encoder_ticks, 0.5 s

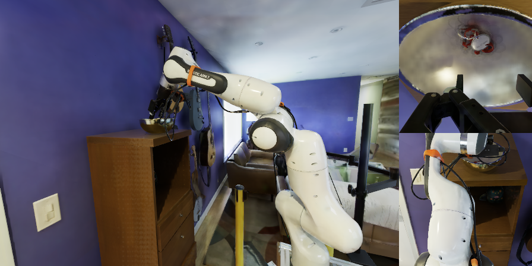R joints 48 12 -61 -61 12 102 -10, 669 -24 685, 56 -6 -82, -3 100 -9, 66. Camera 113 620 695, 43 -89 -12, -90 -43 -4
2599,2182,1352,1352,2181,3205,1938,66

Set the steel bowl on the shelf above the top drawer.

2730,2001,1419,1261,1997,3214,1810,57
